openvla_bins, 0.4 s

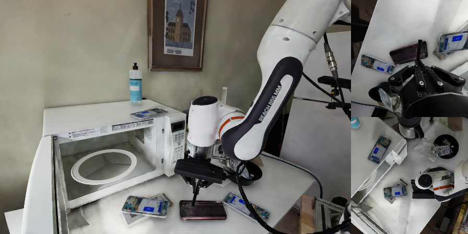R 76 264 622, -2 91 42, -96 -13 25, 10. Camera 524, 4 -96 -29

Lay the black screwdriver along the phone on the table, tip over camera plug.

153 128 130 127 185 147 0
